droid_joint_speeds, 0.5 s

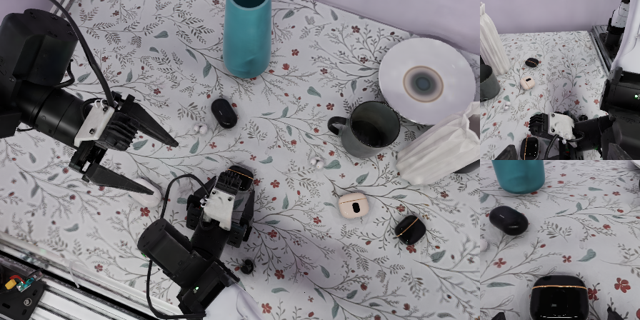R joints 70 138 94 -9 58 49, 315 51 41, 91 1 -41, 0 -100 0, 71. L joints -21 86 72 -37 61 47, 269 133 267, -4 -92 -38, -100 5 -1, 65. Camera 185 -14 757, 25 10 -96, 37 -93 0

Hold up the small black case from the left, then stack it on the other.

[-0.05, 0.11, 0.03, 0.12, -0.02, -0.05, 0.24, 0.00, -0.02, -0.03, 0.05, -0.01, -0.04, 0.29]
